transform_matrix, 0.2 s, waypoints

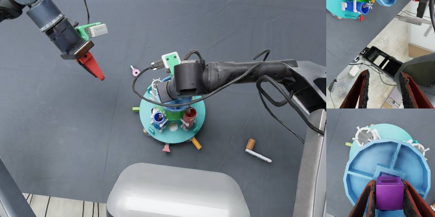R 418 15 259, 23 11 -97, 40 -92 -1, 24. L 404 209 364, -48 -58 -66, -29 -60 74, 31. Camera 159 23 1027, 26 3 -96, 10 -99 0
right matrix: 0.890 0.396 0.226 0.418 0.381 -0.918 0.112 0.015 0.251 -0.013 -0.968 0.259; gripper: 0.024
left matrix: 0.830 -0.291 -0.476 0.404 -0.545 -0.605 -0.580 0.209 -0.119 0.741 -0.660 0.364; gripper: 0.031

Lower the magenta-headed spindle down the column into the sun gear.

right matrix: 0.900 0.373 0.227 0.417 0.361 -0.928 0.093 0.017 0.245 -0.002 -0.970 0.262; gripper: 0.010
left matrix: 0.829 -0.291 -0.477 0.404 -0.546 -0.605 -0.580 0.209 -0.119 0.741 -0.661 0.364; gripper: 0.032
